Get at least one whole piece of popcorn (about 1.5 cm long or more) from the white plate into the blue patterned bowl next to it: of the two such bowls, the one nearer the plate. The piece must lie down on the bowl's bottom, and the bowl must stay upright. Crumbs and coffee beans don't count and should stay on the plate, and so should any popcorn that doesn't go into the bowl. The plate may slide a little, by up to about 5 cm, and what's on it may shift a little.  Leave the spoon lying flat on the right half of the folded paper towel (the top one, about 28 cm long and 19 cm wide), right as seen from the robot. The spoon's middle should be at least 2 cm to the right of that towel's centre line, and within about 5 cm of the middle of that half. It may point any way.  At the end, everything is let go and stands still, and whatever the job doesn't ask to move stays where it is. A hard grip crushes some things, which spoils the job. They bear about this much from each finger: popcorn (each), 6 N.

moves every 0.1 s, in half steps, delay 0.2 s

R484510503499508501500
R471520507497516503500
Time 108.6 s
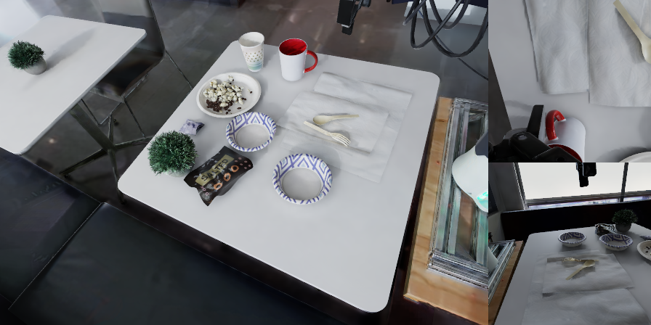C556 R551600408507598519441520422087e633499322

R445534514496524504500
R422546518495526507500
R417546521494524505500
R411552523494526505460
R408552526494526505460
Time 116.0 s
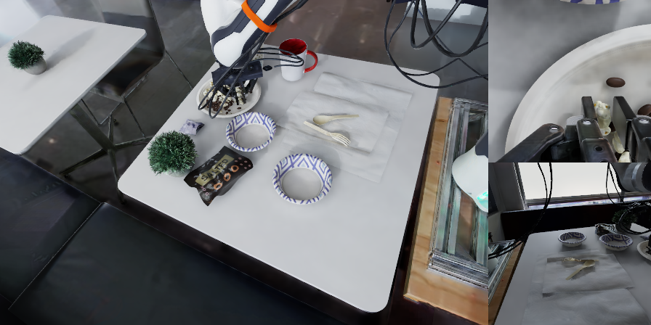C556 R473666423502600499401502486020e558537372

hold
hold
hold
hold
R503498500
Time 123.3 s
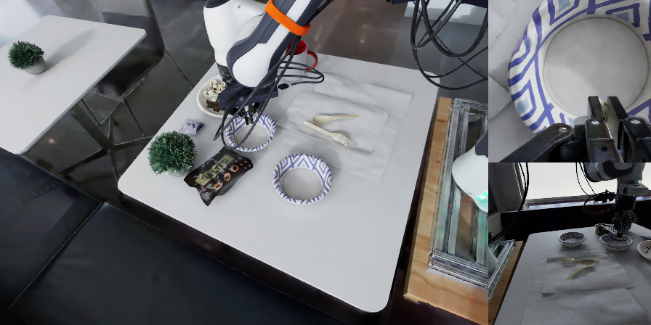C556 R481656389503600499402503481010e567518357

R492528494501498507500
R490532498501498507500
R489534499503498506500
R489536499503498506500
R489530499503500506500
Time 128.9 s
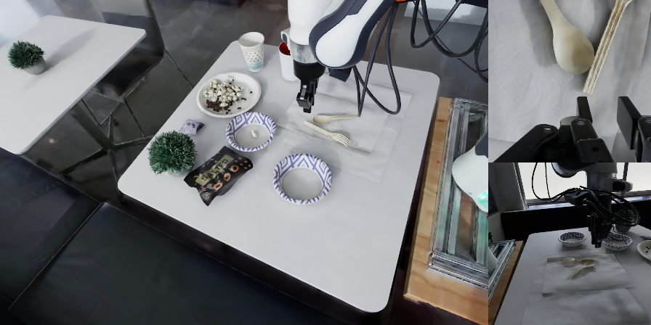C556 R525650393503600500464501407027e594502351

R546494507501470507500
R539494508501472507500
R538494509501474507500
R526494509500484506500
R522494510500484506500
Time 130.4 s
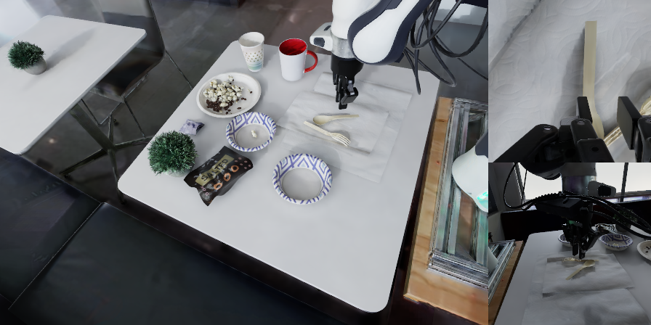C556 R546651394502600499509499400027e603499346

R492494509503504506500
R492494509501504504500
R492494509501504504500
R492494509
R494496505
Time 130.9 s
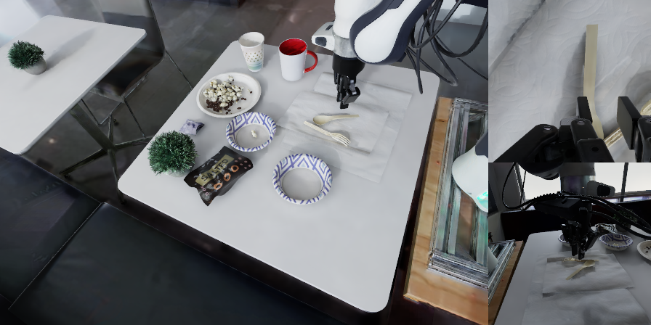C556 R547651394502600500509500400027e604498346

R496498504
hold
hold
hold
hold
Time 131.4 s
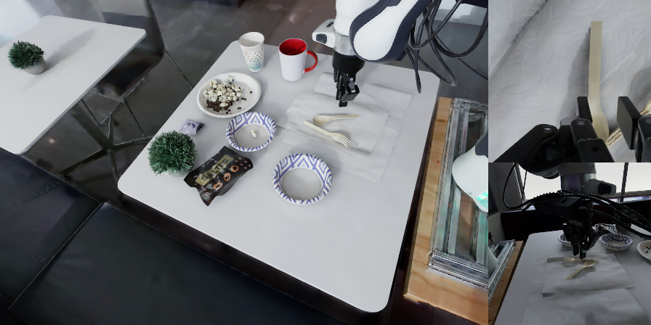C556 R546650396500600500507500400027e604498346

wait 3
R490520498
R486538496
R483560496500502500500
R483576496
R489572499
R491562502
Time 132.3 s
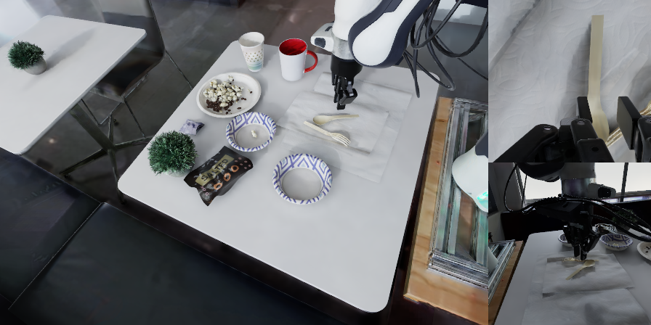C556 R545654395499600500508501400027e601499348

R493548504
R493538504
R494530503
R496526501
R496522501
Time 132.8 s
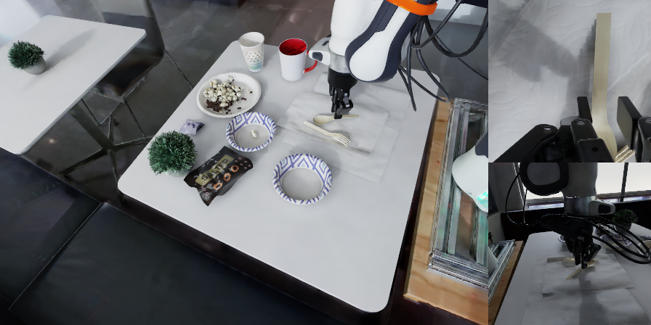C556 R544662395499600500508500400027e594503355

R497520500
R497516500
R496514498
R496512498
R496510498
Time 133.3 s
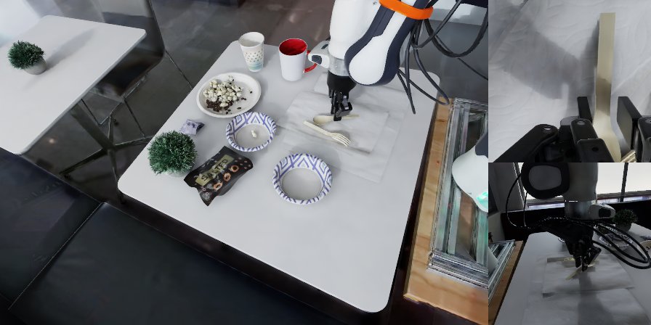C556 R544664395499600500508500400027e593504357

R497510500501504499473
R497510500501504499473
R497510500500502500476
R499508499499502499486
R500508500499502499487
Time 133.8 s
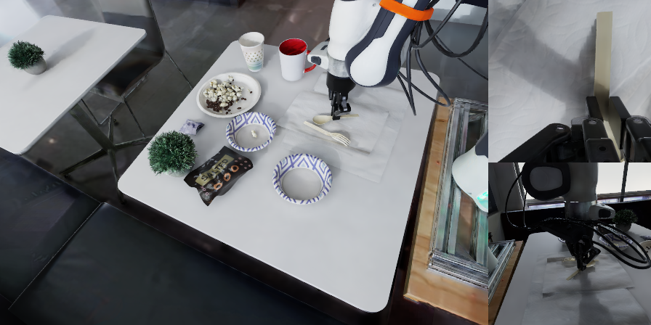C556 R544665395500600500507500400013e592504358

R500508500499500499487
R501508499499500499487
R501508499
R501508499
R501506499
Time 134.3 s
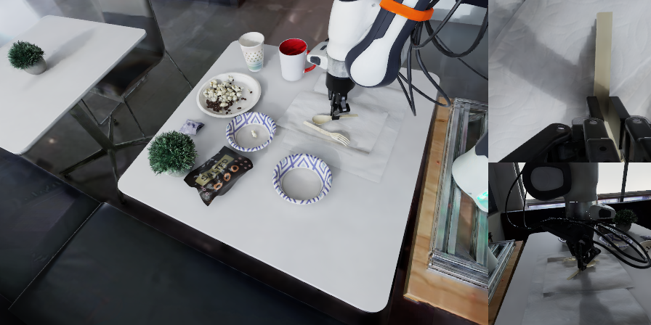C556 R543665395500600501507501400013e592504358

R501506499
R501494499
R503482497
R503470497
R504458496
R506458495
R507462493
R509470492
R510476491
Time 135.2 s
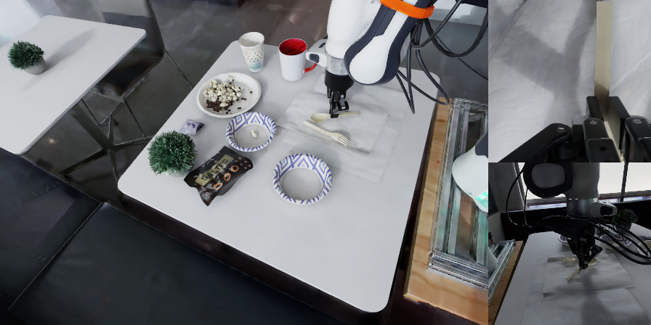C556 R542663396499600501507501400013e593504357

R512480489
R512482492
R509486495
R507492496
R506496497
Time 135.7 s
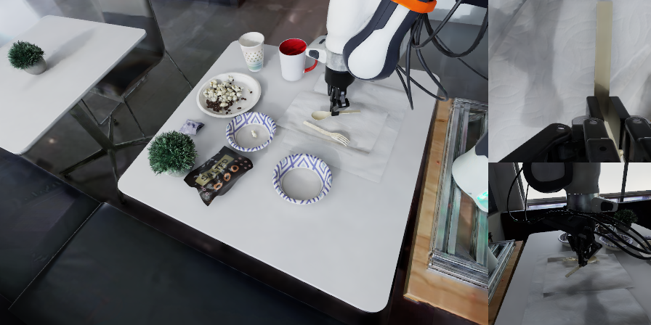C556 R543660395500600500506500400013e595502355

hold
hold
R499504501
R497504503
R497504503
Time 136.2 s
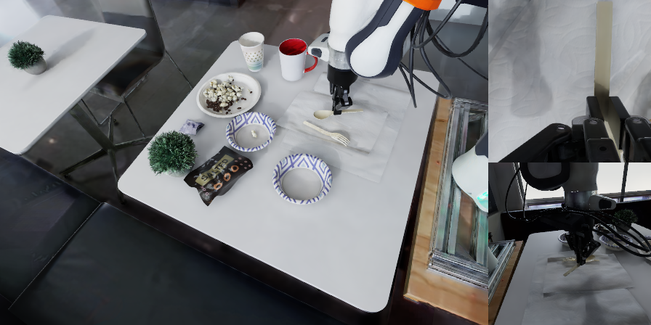C556 R544659395500600500507500400013e597501353

R497504503
R497504503
R497504503
R497504503
R497504503
R497504503
R497504503
R497502503
R497502503
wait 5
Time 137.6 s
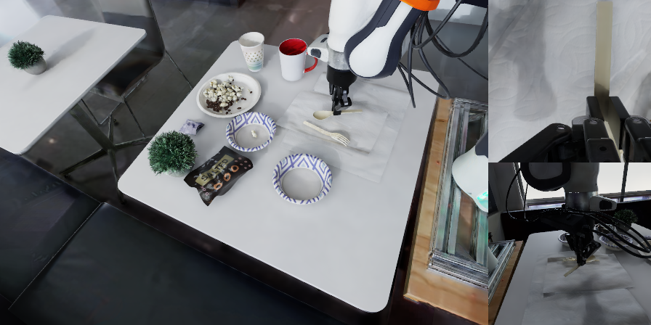C556 R544659395500600500506500400013e596502354

R504500513501512501490
R507500523501524501490
R515500543501538501490
R517500555500542500490
R513500547500536500490
R512506540500532500490
R510510532499530499490
R508512527499528499490
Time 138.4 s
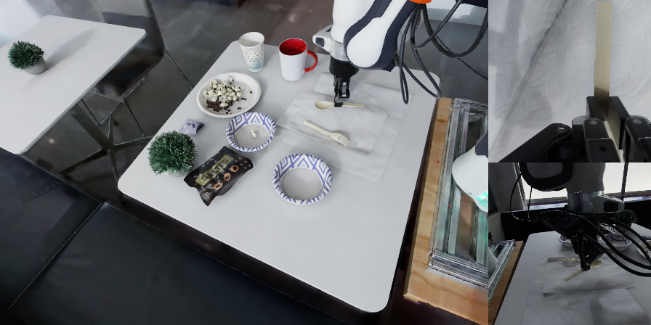C556 R547659403500600501488501401013e597502356

R506512524499524499490
R505510517499518499490
R501512510499516501490
R500516506499514501490
R500518503500514500490
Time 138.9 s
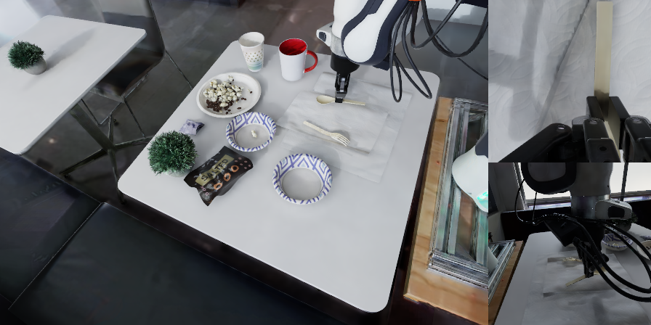C556 R548661408500600500476500403012e595504359

R499518501500512500490
R497516500500510500490
R497514500500506500490
R497508500
R497504500
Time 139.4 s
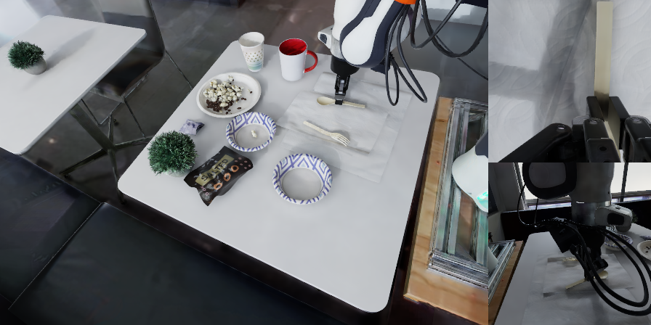C556 R549664409500600500471500404012e594505361

R497502500500506500517
R497500500500506500517
R497500500500506500517
R497500500500504500509
hold
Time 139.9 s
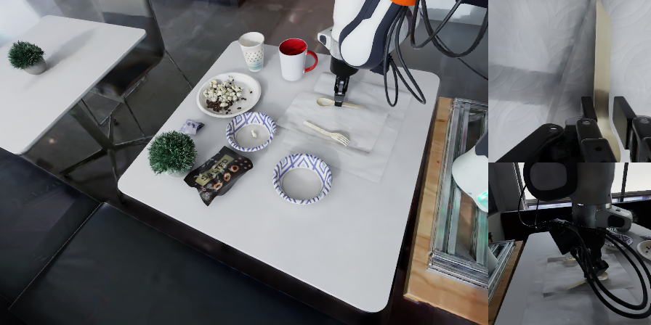C556 R549664409500600499470499405025e593505362

hold
hold
hold
hold
hold
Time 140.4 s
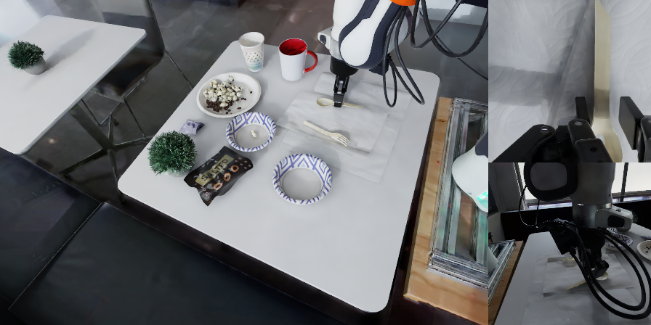C556 R549664409500600499469499405030e593505362

hold
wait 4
R500482500
R500466500
R501428499500500500540
R504394496500500500540
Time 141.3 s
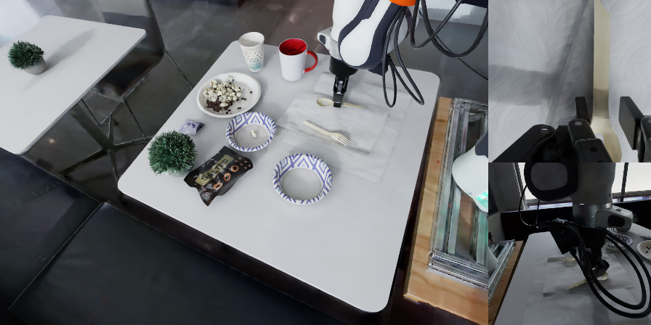C556 R548664409500600500469500405030e594505361

R506366492499500499540
R509352489499498499540
R514368485499498499536
R515392484499498499527
R517432483499498499518
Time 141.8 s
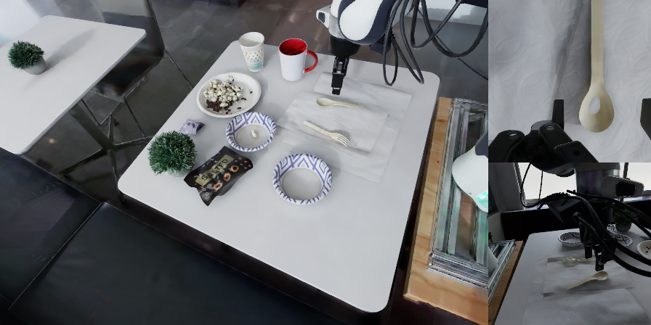C556 R547648411499600500468500405065e602500352

R517464483499498499508
R517484483
R517494483
R515494484
R514494485
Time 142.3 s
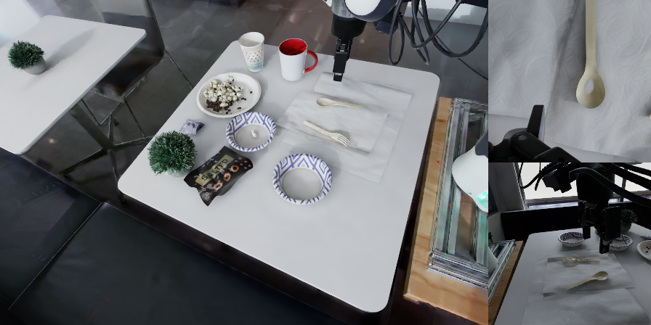C556 R546638411498600501468501405087e609497343

R513492488
R509492492
R506494495
R503496497
hold
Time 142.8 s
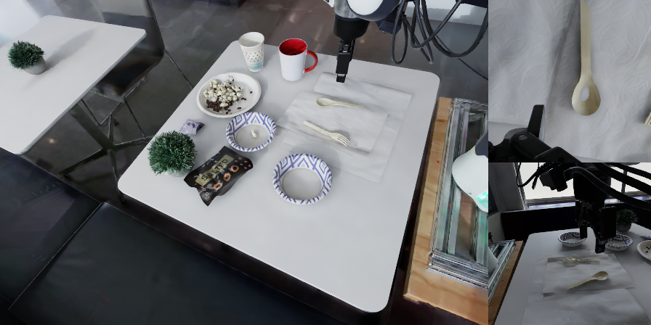C556 R548637409500600500468500405087e610497342

hold
hold
R500502503
R500502503
R500502503
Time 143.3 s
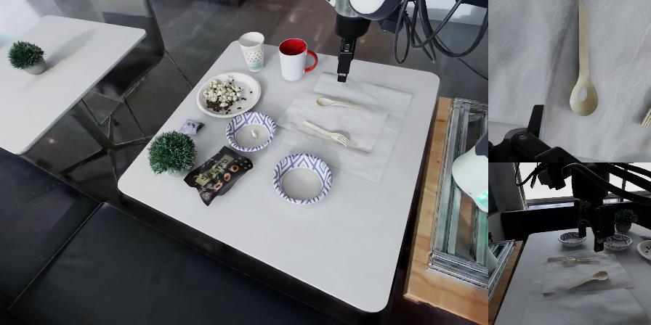C556 R548636408499600500469500405087e611497341

R500502503
R500502503
R500502503
hold
hold
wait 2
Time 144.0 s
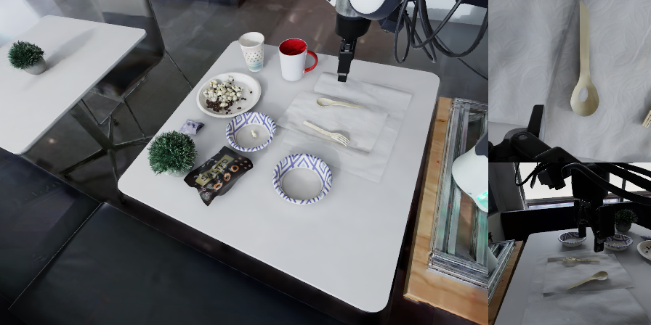C556 R549636409499600500469500405087e611497341

hold
hold
hold
hold
hold
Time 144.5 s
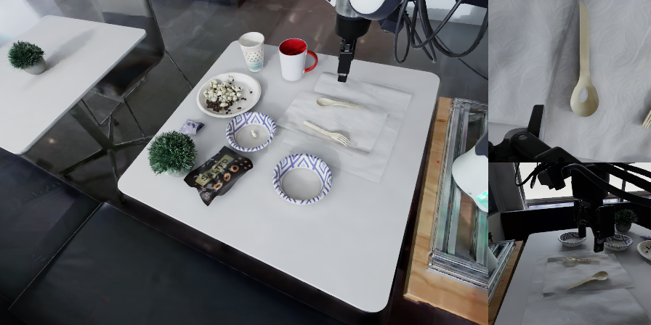C556 R549637408500600500469500405087e611497341

R497500503
R497500503
hold
hold
hold
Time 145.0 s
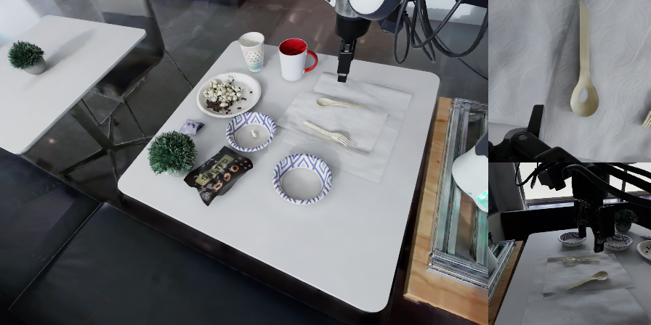C556 R549637409500600500469500405087e610497341

done
